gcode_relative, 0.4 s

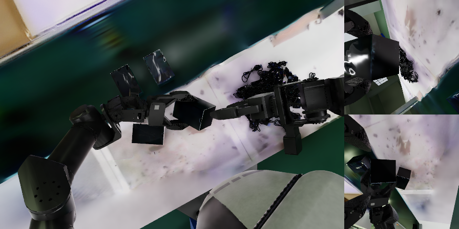R 257 -81 215, 28 66 -70, 10 70 71, 92. L 289 -30 148, -45 -83 -34, 68 -56 46, 72. Camera 292 55 890, 3 -2 -100, -48 -88 0

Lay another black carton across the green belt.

T1 G91 G1 X0.1 Y0.2 Z-0.8
T2 G91 G1 X25.3 Y4.9 Z8.5 A-0.2 B2.5 C7.8 S66.2
